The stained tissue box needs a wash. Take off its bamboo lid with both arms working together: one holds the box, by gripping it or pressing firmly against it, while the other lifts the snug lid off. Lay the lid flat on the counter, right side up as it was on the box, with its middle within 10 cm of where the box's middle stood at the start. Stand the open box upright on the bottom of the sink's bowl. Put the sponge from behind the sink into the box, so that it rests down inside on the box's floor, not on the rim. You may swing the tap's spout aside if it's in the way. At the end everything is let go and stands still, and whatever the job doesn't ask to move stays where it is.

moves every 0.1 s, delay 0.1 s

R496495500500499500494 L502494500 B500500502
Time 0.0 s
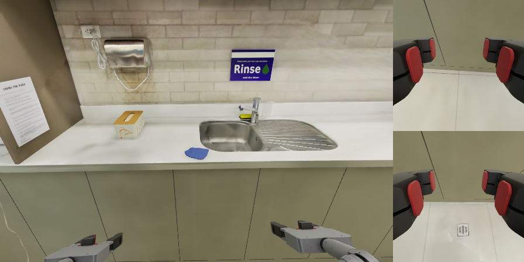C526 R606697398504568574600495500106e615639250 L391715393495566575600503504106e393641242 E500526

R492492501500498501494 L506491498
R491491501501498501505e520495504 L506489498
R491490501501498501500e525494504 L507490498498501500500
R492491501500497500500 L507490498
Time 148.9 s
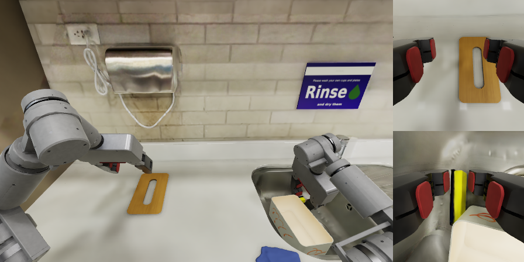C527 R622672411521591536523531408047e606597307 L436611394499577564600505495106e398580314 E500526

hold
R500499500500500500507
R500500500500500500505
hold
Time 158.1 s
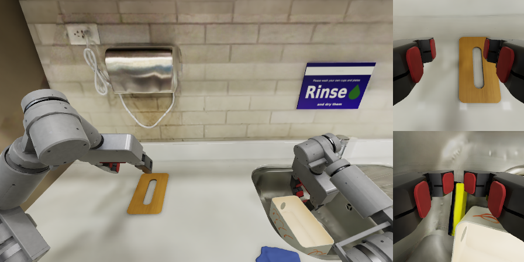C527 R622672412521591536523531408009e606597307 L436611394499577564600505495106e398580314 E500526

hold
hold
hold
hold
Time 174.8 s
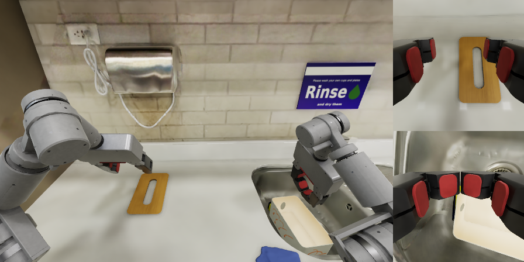C527 R616651403522591536523531408002e603593310 L436611394499577564600505495106e398580314 E500526

R489492499499487496506
R491494500500488497500
R491496500500488497500
R488496501499485495500
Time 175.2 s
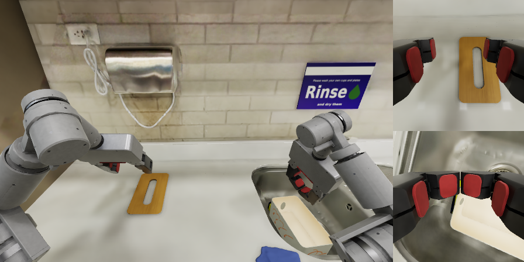C527 R611648403520590539538529413002e603593310 L436611394499577564600505495106e398580314 E500526

R492497501499490497500
R492498501500489497500
R489497502500484496500
R488498503499482495500
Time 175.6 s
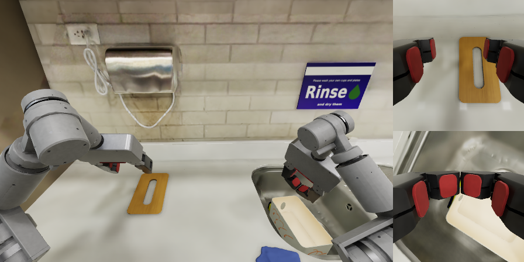C527 R607647404517589542556526422002e605595309 L436611394499577564600505495106e398580314 E500526

R489499503499482495500
R491499504500482495500
R492500504500483495500
R492501504499484496500
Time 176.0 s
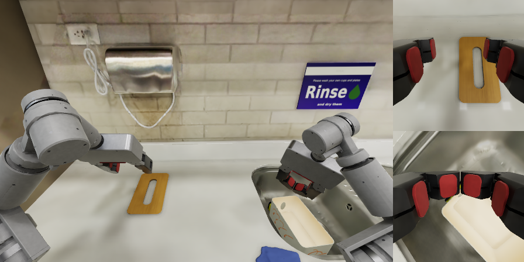C527 R602646405512588545577520440002e608596308 L436611394499577564600505495106e398580314 E500526

R493501504499484496500
R494502505500485496500
R495502505500486496500
R497501503500491497500
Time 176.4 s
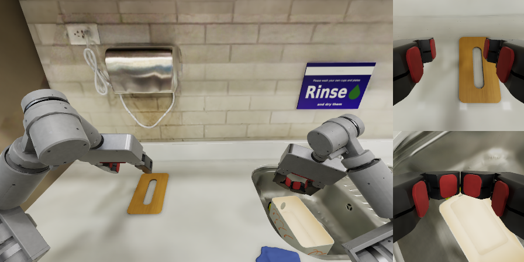C527 R599647407507588547590514459002e611596307 L436611394499577564600505495106e398580314 E500526

R498502503500492498500
R497502504499489497500
R497502504499490497500
R498501503500492498500
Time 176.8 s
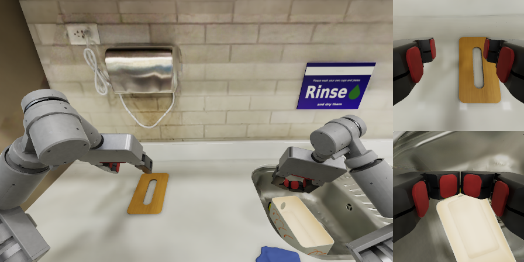C527 R598648408504588547596510473002e613596307 L436611394499577564600505495106e398580314 E500526

R498501503500492498500
R498502503500492498500
R498501503500493498500
R499501503500493498500
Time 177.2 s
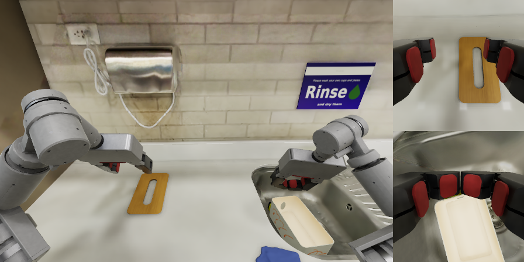C527 R597649410501588548599507485002e614595307 L436611394499577564600505495106e398580314 E500526

R498502502500493498500
R498501503500493498500
R498502503499492498500
R499501502499495499500
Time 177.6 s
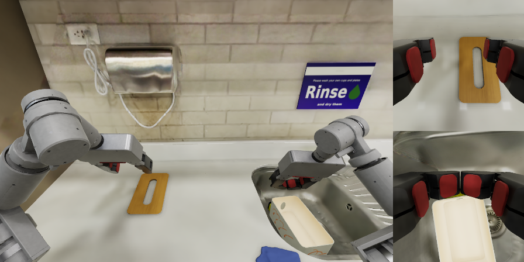C527 R596650411499588547600504496002e616595307 L436611394499577564600505495106e398580314 E500526

R499500502500495499500
R498501503500493498500
R498502503500493498500
R498501503500493498500e513492499
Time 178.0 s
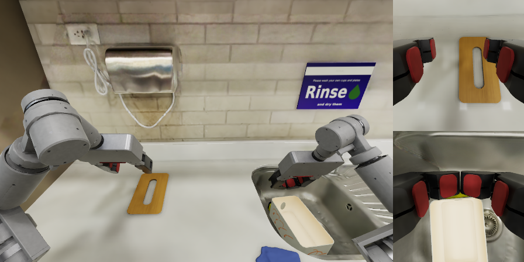C527 R596650412496588547600501505002e617593307 L436611394499577564600505495106e398580314 E500526

R499500501500495499500e514491499
hold
hold
hold
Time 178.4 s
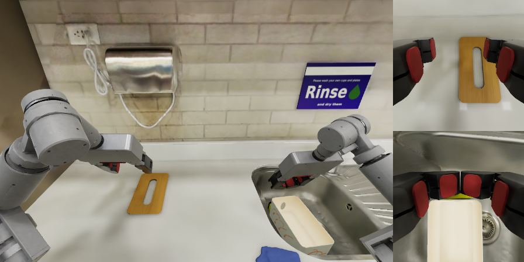C527 R595651412495588546599500511002e620591307 L436611394499577564600505495106e398580314 E500526

hold
R499506500
R498512500
R499511499
R500510499
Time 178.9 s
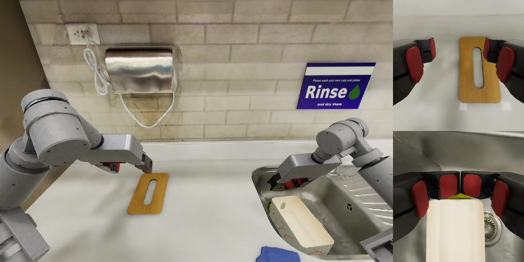C527 R595654412495588546599500511002e621593306 L436611394499577564600505495106e398580314 E500526

R499510499500499499500e510500496
R499510498e512499496
R499507499
R500504497
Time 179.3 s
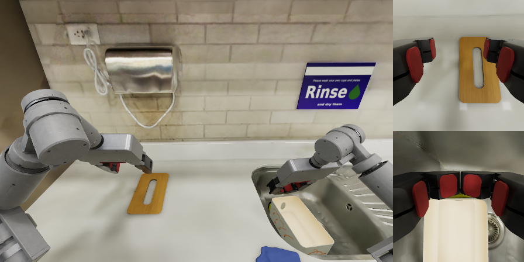C527 R594658411495588546599499512002e623594305 L436611394499577564600505495106e398580314 E500526

R500504495
R501505495
R501504495
R501502495e509499496
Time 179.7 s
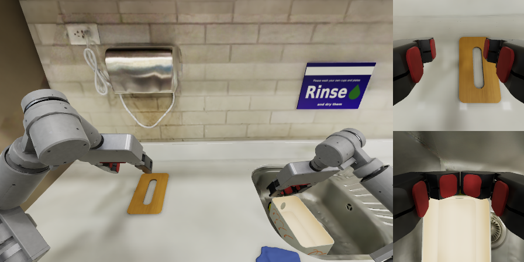C527 R594660410495588547599499512002e624595304 L436611394499577564600505495106e398580314 E500526

R501501495e510498496
R500500496
R501500496
R501500496
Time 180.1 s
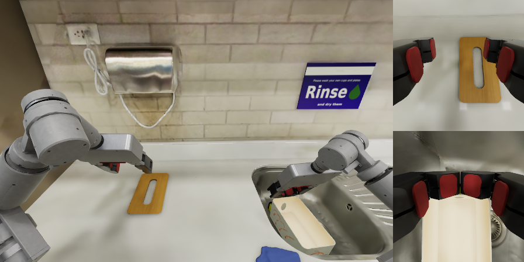C527 R595660408495588547599499512002e627596302 L436611394499577564600505495106e398580314 E500526

R501500496
R500500496
R500500495
R501500496e507499497
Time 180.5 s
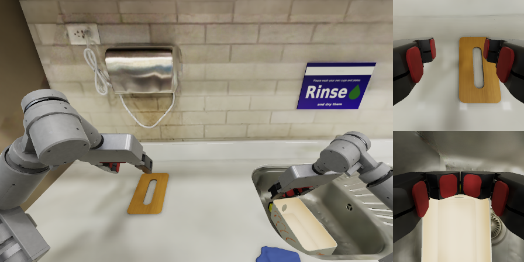C527 R595660407495588547599499512002e628596302 L436611394499577564600505495106e398580314 E500526

R501501496e507498497
R501500496
R501500496
R501500496
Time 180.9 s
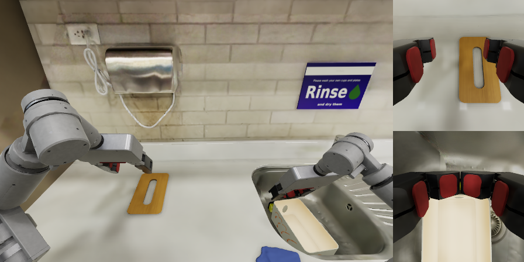C527 R595660405495588547599499512002e630596301 L436611394499577564600505495106e398580314 E500526

R501500497
R500500498
hold
hold
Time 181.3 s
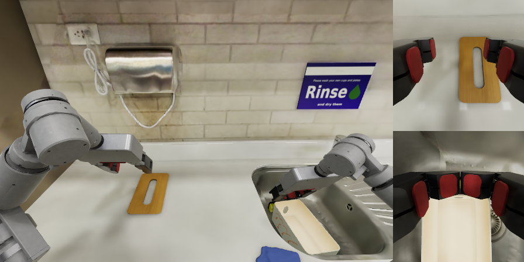C527 R595660404495588547599499512002e630596300 L436611394499577564600505495106e398580314 E500526

hold
R502502505500499501500
R503504511500498501500
R502502510
R501502510501498500500
R502504511500497500500
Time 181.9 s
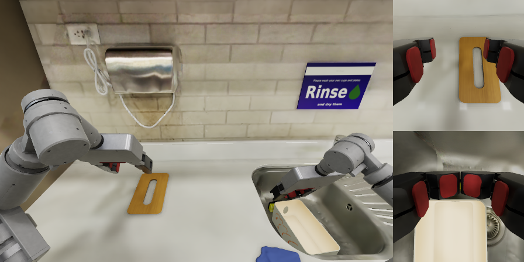C527 R597662407494588547599500514002e630596301 L436611394499577564600505495106e398580314 E500526

R502503508
R501506505e505496499
R501511503e507499497
R500507502
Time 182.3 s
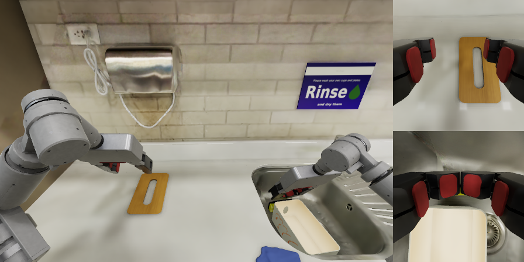C527 R596664411492588546599500517002e630594301 L436611394499577564600505495106e398580314 E500526

R501504501
R500505500
R500506500
R501506500
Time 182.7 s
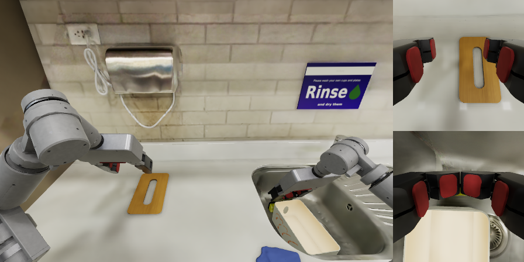C527 R596667411492588546599500517002e631595301 L436611394499577564600505495106e398580314 E500526

R504503500
R507501500e509496497
R511500501e511494496
R513500501500501500500
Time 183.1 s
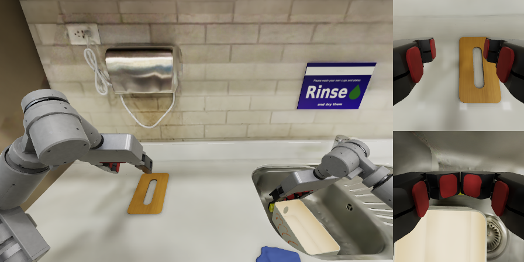C527 R599669410492588546599500517002e633595300 L436611394499577564600505495106e398580314 E500526

R511499501
R511499500500502500500
R512499500
R511500500500501500500
